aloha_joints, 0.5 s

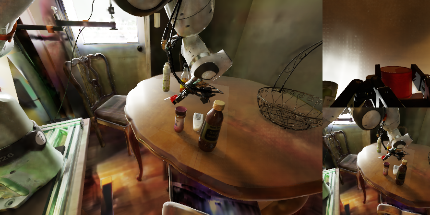R joints -13 57 31 -87 7 122 -124, 582 253 40, -37 47 -80, -78 -62 0, 49. Camera 257 -315 414, 31 78 -55, 93 -36 1
[-0.221, 0.989, 0.544, -1.525, 0.122, 2.122, -2.168, 0.56]

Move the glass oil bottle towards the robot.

[-0.215, 1.016, 0.532, -1.484, 0.102, 2.087, -2.180, 0.91]
